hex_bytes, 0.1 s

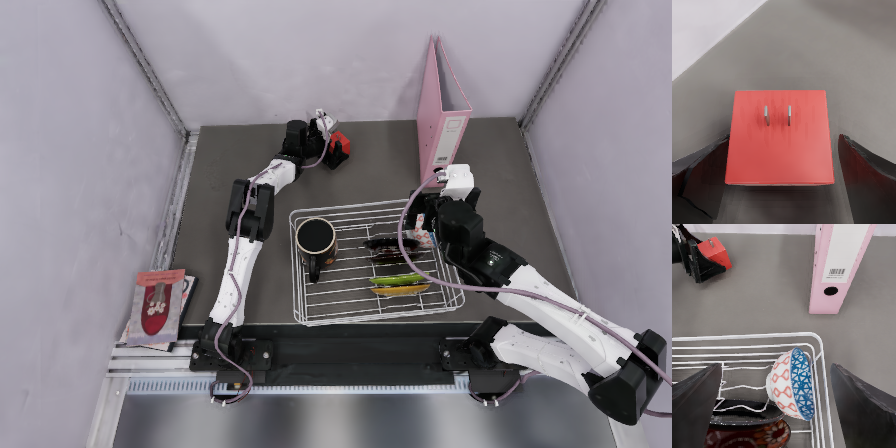R 188 703 443, -7 27 96, 100 4 7, 88. L -26 929 799, 76 29 59, 61 0 -79, 86. Camera 964, -3 88 48, 100 3 0

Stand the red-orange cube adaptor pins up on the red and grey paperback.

8008008008008008000007FC8118097F77F57FD0F5
